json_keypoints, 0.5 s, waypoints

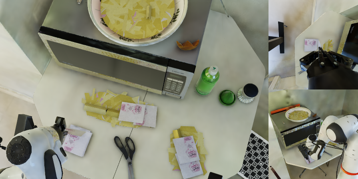R 476 124 137, 33 5 -94, 93 15 34, 2. Camera 372 -212 1218, 31 14 -94, 38 -92 -2
{"arm": {"points": [436.0, 117.3, 250.1, 465.9, 121.9, 133.5, 486.2, 125.3, 140.9]}}

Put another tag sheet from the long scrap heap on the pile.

{"arm": {"points": [432.0, 119.0, 215.7, 455.6, 122.6, 96.8, 488.4, 128.1, 108.7]}}
